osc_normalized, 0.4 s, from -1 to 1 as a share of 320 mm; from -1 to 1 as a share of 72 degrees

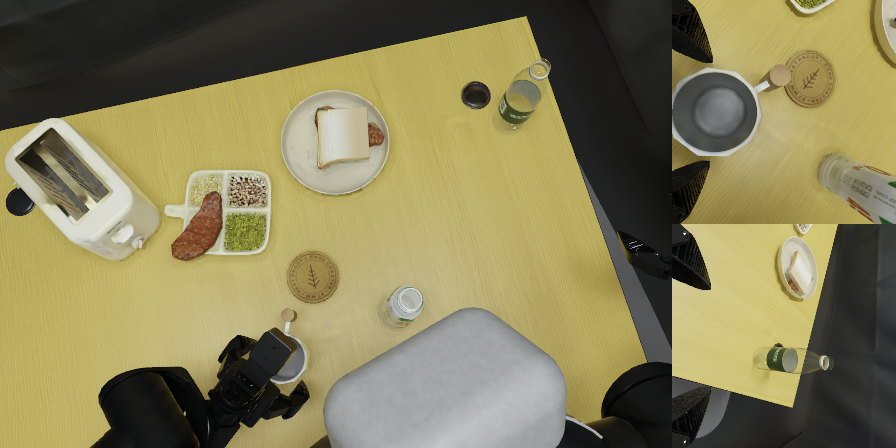R 268 -441 236, 74 32 -60, 40 -92 0, 92. L 189 148 86, 25 -35 -90, -81 -59 0, 92. Camera 158 59 1127, 22 -6 -97, -25 -97 0

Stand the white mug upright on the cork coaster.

[0.000, 0.000, 0.000, 0.000, 0.000, 0.000, -1.00, 0.018, -0.023, -0.064, 0.001, -0.002, 0.000, -1.00]
